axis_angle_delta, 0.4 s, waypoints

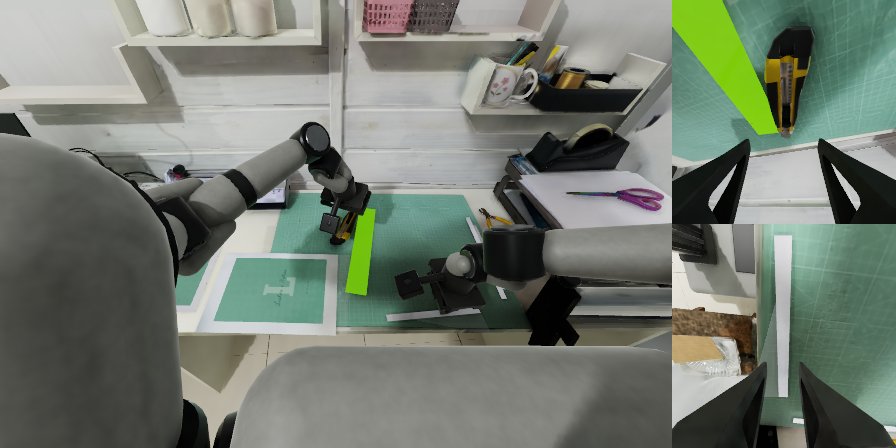R 314 -160 53, 1 -2 -100, 100 9 1, 32. L 572 27 84, 36 -16 -92, 39 92 -1, 67. Base. Camera 63 61 547, 70 0 -72, 0 -100 0

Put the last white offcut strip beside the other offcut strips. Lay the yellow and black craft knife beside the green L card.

right position: 0.0 0.2 0.0; rotation: 0.92 0.28 0.28 0.3; gripper: 3.2
left position: 0.0 0.1 -0.2; rotation: 0.53 0.84 0.04 0.3; gripper: 6.8
base: 0.0 0.0 0.0
